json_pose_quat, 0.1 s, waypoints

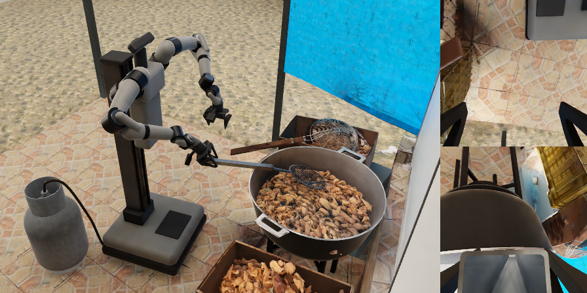R 391 -111 783, 61 28 -74, -32 94 9, 58. L 296 167 801, -2 -1 -100, -100 2 2, 89. Camera 933 -1508 1892, -29 77 -56, 94 35 0
{"right": {"position": [0.391, -0.111, 0.783], "rotation": [0.347, -0.136, 0.922, 0.101], "gripper": 0.058}, "left": {"position": [0.296, 0.167, 0.801], "rotation": [0.012, 0.698, -0.716, -0.003], "gripper": 0.089}}

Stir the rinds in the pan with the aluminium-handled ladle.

{"right": {"position": [0.384, -0.115, 0.807], "rotation": [0.344, -0.135, 0.924, 0.100], "gripper": 0.090}}
